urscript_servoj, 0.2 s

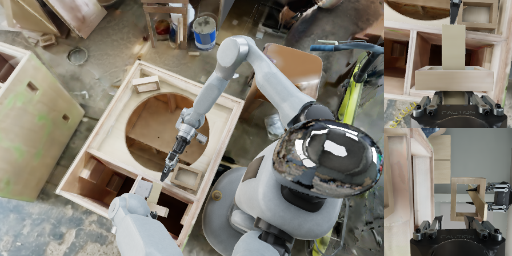R joints -149 -62 66 93 -25 12 55, 385 114 833, 0 100 -2, -1 2 100, 41. L joints 80 65 -35 -118 -78 22 39, 360 261 884, 0 0 -100, -98 -18 0, 39. Camera 198 223 1875, 16 -32 -93, -90 -44 0
servoj([-2.5995, -1.0765, 1.1556, 1.6165, -0.4384, 0.2158, 0.9577]) # right
rq_move(153) # right
servoj([1.4047, 1.1321, -0.6042, -2.0599, -1.3606, 0.3842, 0.6820]) # left
rq_move(158) # left

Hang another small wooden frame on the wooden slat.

servoj([-2.5319, -1.0535, 1.1314, 1.6792, -0.4270, 0.2118, 0.8764]) # right
rq_move(149) # right
rq_move(255) # left
